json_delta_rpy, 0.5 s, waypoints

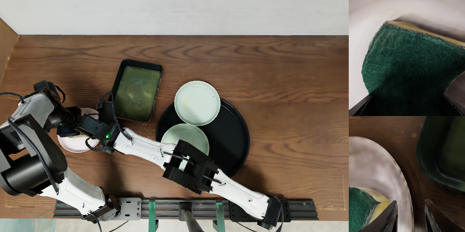R 306 319 24, 50 39 -77, 20 -92 -34, 25. L 284 415 30, -3 -1 -100, 99 13 -3, 53. Camera 63 36 789, 34 1 -94, 1 -100 0

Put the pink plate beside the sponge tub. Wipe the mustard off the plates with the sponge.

{"right": {"position": {"x": -1.9, "y": -1.7, "z": 43.5}, "rotation": {"roll": 1.3, "pitch": -0.6, "yaw": 0.1}, "grip": 0.29}, "left": {"position": {"x": -2.0, "y": -1.5, "z": -2.3}, "rotation": {"roll": 0.5, "pitch": 0.5, "yaw": 0.0}, "grip": 0.44}}
